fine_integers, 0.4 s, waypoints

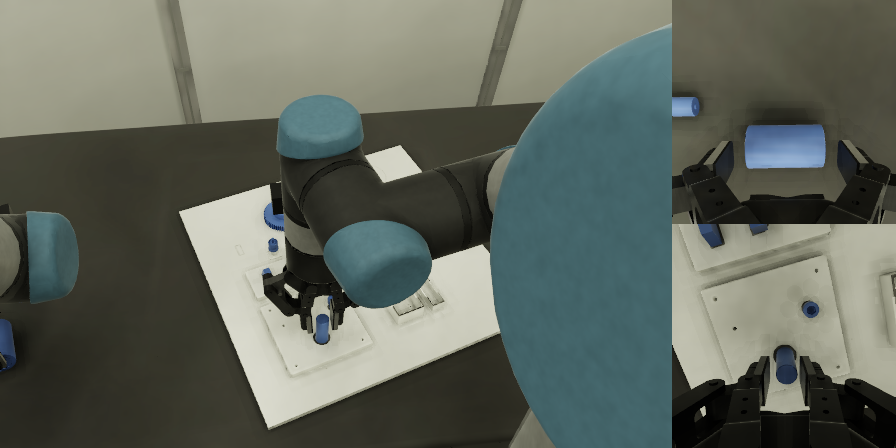R 320 -44 61, 0 0 -100, 0 -100 0, 24. L 377 354 37, 0 -1 -100, -97 -25 1, 76. Camera -127 22 700, 68 -13 -72, -17 -98 1
32042,-4422,6067,-31380,63,61,2400,37674,35395,3685,24798,-19156,24,7577

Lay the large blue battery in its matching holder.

32068,-4425,6033,-31380,57,34,2698,37671,35395,3637,24830,-19135,58,5853
